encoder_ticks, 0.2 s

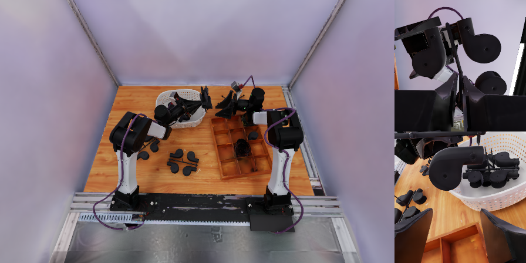R joints 7 127 73 56 -80 21, 440 -82 142, 5 100 0, 94 -5 -33, 66. L joints -21 123 57 82 33 -110, 429 13 212, 56 -80 22, 5 29 96, 4. Camera -110 -2 853, 51 3 -86, 2 -100 -2
2126,3496,2884,2685,1135,2288,66,1810,3447,2694,2977,2426,797,4

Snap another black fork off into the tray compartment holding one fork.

2166,3509,2889,2884,1191,2454,67,1810,3447,2694,2977,2426,797,0
